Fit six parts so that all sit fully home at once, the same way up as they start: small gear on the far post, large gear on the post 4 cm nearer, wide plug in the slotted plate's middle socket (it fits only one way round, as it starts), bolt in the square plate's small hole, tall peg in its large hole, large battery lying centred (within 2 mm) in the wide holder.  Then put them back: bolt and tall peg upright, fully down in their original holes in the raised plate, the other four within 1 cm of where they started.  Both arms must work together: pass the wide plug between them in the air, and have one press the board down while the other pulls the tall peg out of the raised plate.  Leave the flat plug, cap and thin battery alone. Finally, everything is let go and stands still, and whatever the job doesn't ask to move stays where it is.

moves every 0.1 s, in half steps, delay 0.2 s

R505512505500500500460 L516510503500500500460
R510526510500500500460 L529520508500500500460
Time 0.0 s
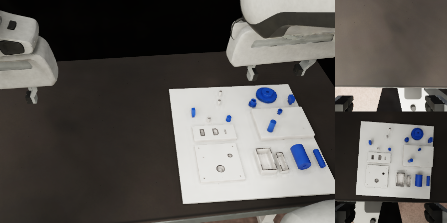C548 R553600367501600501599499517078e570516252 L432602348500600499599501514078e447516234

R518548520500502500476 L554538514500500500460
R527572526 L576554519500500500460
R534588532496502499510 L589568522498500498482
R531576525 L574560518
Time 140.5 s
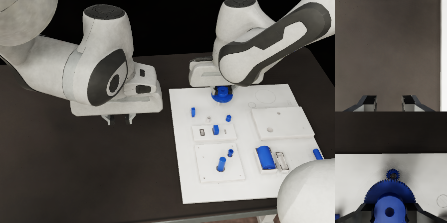C548 R544662419502600502600498509033e591538341 L475646375500600500600500509027e448515295

R582498516495498505490e525500487
R578500519497498505490e521502490
R582498526497498505490
R585498531
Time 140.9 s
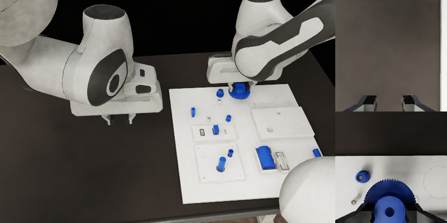C548 R557660421503600501600497509033e595536338 L475646375500600500600500509027e448515295

R583498532
R581508532
R573516530499498506490
R558522527498498508490
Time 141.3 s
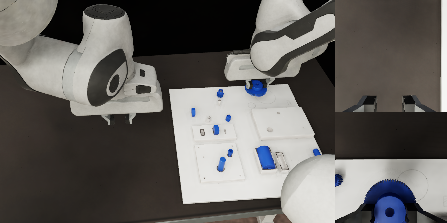C548 R570660424503600501600497509033e599537336 L475646375500600500600500509027e448515295

R534536522498498508490
R515546518498498510490
R500550516498498510490
R496550518498498508490
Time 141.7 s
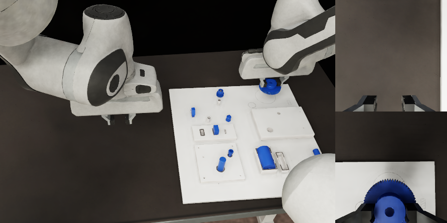C548 R579660425504600501600496509033e601537336 L475646375500600500600500509027e448515295

R496544520500496508490
R497540522501496506490
R499536522503496505490e501528525
R500534520503496505490e499526524
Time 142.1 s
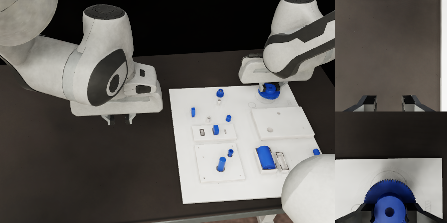C548 R579664425502600499600498508033e602540338 L475646375500600500600500509027e448515295

R500532520503496505490
R498528518503496505490
R500526518503496505490
R500524518501496504490
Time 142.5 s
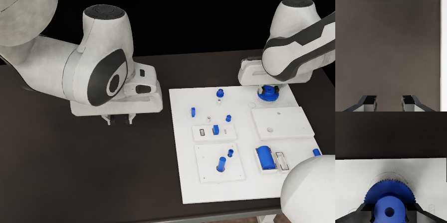C548 R579667425503600499600498508033e602541339 L475646375500600500600500509027e448515295

R500524518501496504490
R500524518501496504490
R500524518501496504490
R500524518501496504490
R500524518501496504490
R500524516501498504490
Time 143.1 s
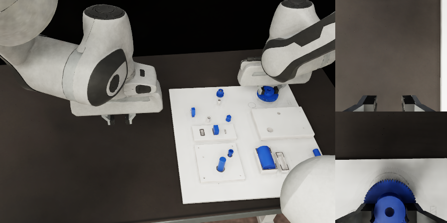C548 R579667425503600499600498509033e602542340 L475646375500600500600500509027e448515295

R499518512
R499510506
R499502504
hold
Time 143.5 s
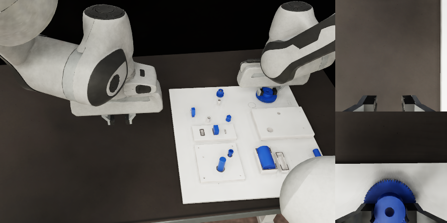C548 R579670427501600499600499509033e602544341 L475646375500600500600500509027e448515295

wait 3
R500500500500500502515
R500500500500500502515
R500500500500500502515
hold
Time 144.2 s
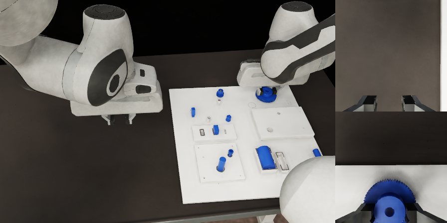C548 R579670427501600500600499510038e602545342 L475646375500600500600500509027e448515295

hold
hold
hold
hold
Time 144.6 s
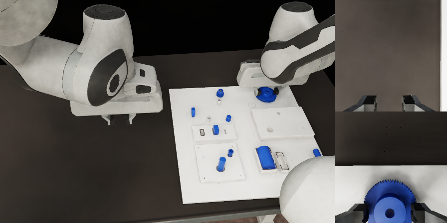C548 R579671428500600500599500510047e603545342 L475646375500600500600500509027e448515295

hold
hold
R500496498
R497480497
R493462496
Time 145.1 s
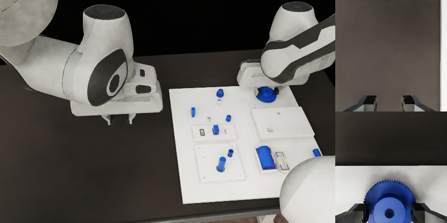C548 R579671428500600500600500510047e603545342 L475646375500600500600500509027e448515295

R464454496
R438448495
R431454489
R418466482497500493500
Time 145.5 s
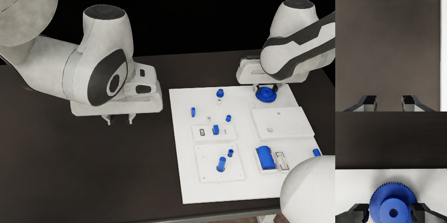C548 R577668429498600501600502510047e602544341 L475646375500600500600500509027e448515295

R413476477498502491500
R405484475498504491500
R429486476498504491500
R429488478498504491500
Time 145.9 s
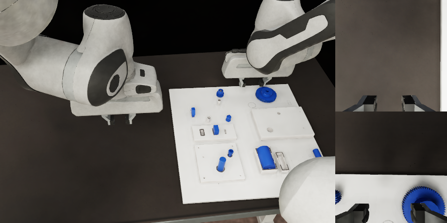C548 R564665430497600501599503511047e599542342 L475646375500600500600500509027e448515295

R434488482498504491500
R434490482498504491500
R440490483498502491500e452482506
R454502486498502491500e458488507
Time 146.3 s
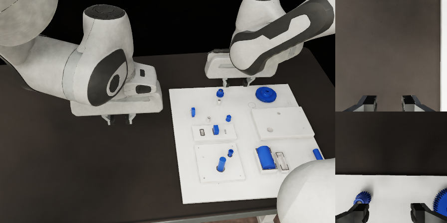C548 R553664429497600501599503511047e594542345 L475646375500600500600500509027e448515295

R470510487498504491500
R483516492500504492500
R491516496499506494500
R492514498501506494500
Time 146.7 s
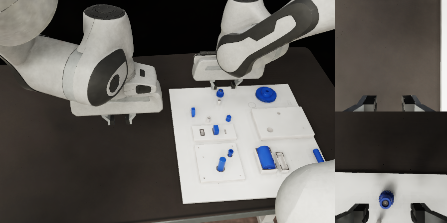C548 R545666427498600500599502512047e589542346 L475646375500600500600500509027e448515295

R494514501501504496500
R495516503
R495516503
R497516503
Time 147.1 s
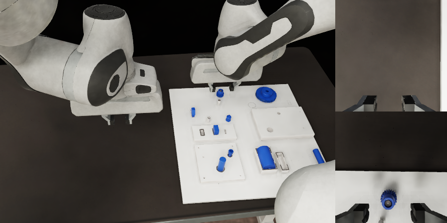C548 R544667426499600499599501512047e588543347 L475646375500600500600500509027e448515295

R497514503503504497500
R497512505503504497500
R497510505503504495500
R497510505503504495500
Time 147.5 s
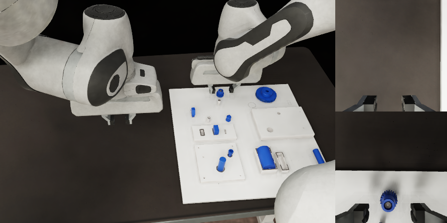C548 R544669426498600499599502511047e588543348 L475646375500600500600500509027e448515295

R495510505503502495500
R495510503503502495500
R497508503
R497508503503502495500
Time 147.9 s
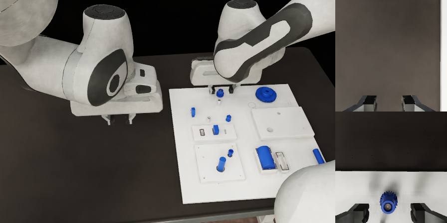C548 R544669426498600499599502511047e588544348 L475646375500600500600500509027e448515295

R499508506503502495500
R499508506503502495500
R499508506
R499506504
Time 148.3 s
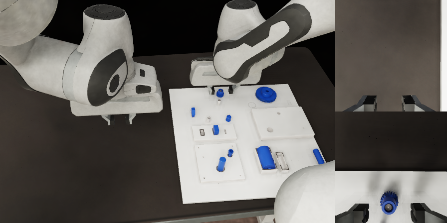C548 R544670426499600499599501511047e587544348 L475646375500600500600500509027e448515295

R500504502
hold
hold
hold
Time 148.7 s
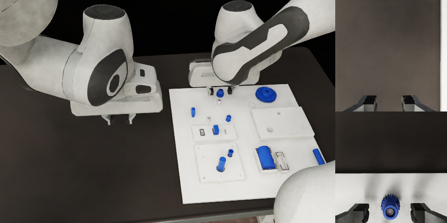C548 R543671427501600500599499510047e587545349 L475646375500600500600500509027e448515295

hold
hold
R500500498500500502460
R500500498500500502460
R500500498500500502468
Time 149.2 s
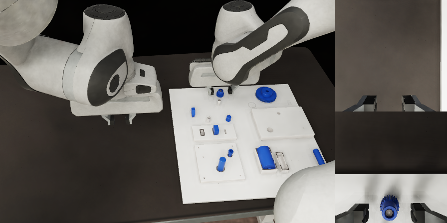C548 R543671427501600500599499510039e587545349 L475646375500600500600500509027e448515295

R500500498500500500485
R500500498500500500486
R500500498500500500486
R500498498
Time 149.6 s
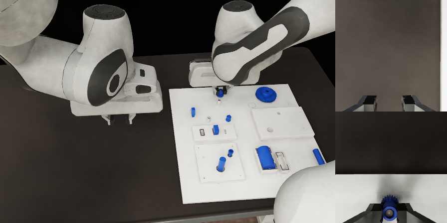C548 R543671427501600500599499510015e587545349 L475646375500600500600500509027e448515295

hold
R500494498
R500492498
R500490498
R500486498
R500482498
R500478498
R500474498
R500468498
R500462498
R500456498
R510442494
R521430490
